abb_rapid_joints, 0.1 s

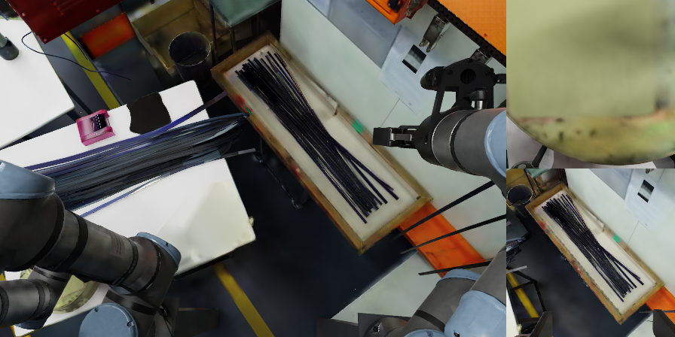R joints -41 -53 -111 -86 70 44, 369 -227 512, 47 3 -88, 3 -100 -2, 88. L joints -17 -100 -155 -23 98 -44, 162 509 25, -17 -9 -98, 89 42 -19, 87. Camera 77 -1 1072, 36 6 -93, 8 -100 -4
T_ROB_R: MoveAbsJ [-40.6,-53.1,-110.5,-85.9,70.1,44.0], vmax, fine, tool0;
T_ROB_R: g_MoveTo 87.6;
T_ROB_L: MoveAbsJ [-16.9,-100.4,-154.9,-22.7,97.9,-43.5], vmax, fine, tool0;
T_ROB_L: g_MoveTo 87.3;

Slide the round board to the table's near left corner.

T_ROB_L: MoveAbsJ [-16.2,-100.7,-154.6,-22.4,98.1,-42.9], vmax, fine, tool0;
T_ROB_L: g_MoveTo 87.6;
